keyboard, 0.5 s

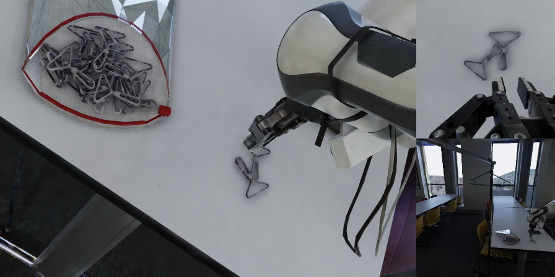R 420 631 430, 0 100 -1, -81 -1 -58, 23. Camera 696, 41 76 50, 88 -47 0

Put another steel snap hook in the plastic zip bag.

> f27 s1 x1
